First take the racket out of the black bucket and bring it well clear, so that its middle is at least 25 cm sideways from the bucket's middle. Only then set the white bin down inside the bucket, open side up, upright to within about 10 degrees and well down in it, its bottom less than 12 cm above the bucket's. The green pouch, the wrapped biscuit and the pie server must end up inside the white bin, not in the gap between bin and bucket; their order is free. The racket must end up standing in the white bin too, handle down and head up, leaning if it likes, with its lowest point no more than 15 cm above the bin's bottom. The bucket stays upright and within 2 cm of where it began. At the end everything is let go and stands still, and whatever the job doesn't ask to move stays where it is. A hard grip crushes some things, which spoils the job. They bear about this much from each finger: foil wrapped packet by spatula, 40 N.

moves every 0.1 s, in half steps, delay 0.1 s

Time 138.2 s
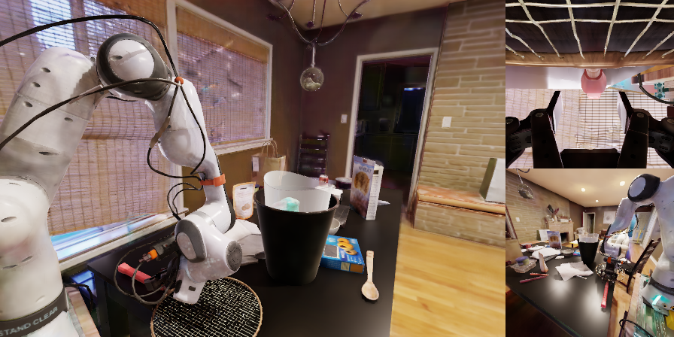C512 R423625421423548542452500412058e438479380

R479524507
R488518504
R492514501
R494512501
R494510501
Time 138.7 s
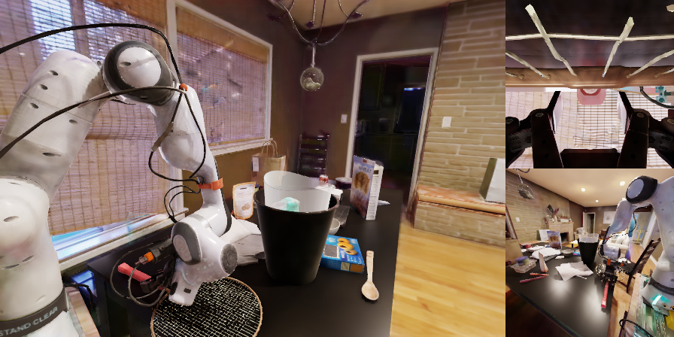C512 R420628422423548542452500412058e439480383

R494510501
R494506501498498498460
R496504501498498498460
R498502500498498498460
R498500500500500500460
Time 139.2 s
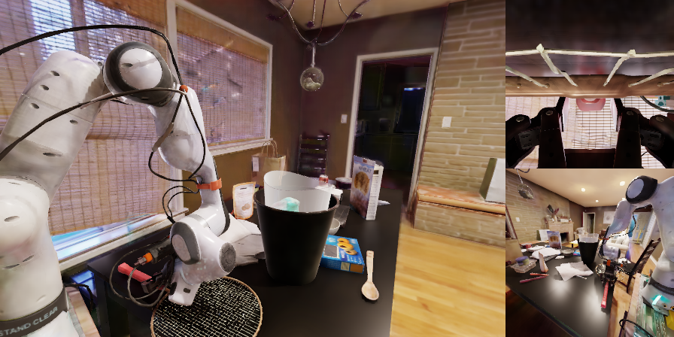C512 R419629422423550540453500412040e439481383

R500498500500500500465
R500498500500500500474
R500498500500500500474
R500498500500500500474
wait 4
R514454498498502502490
R526408497495504505490
R524410495495504505490
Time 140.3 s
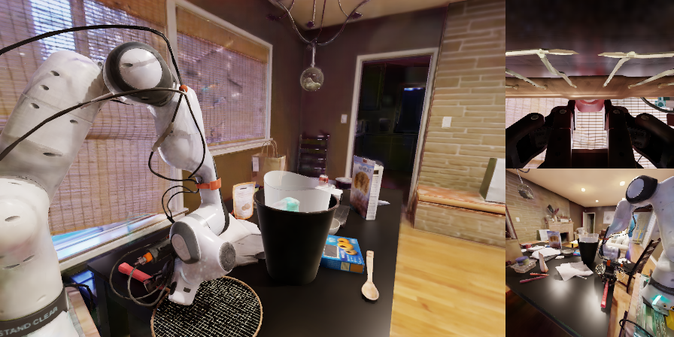C512 R419628422423550540453500412026e438480383

R519422492497502504490
R506446487
R498466484
R496478482497498504490
R498482482497498504490
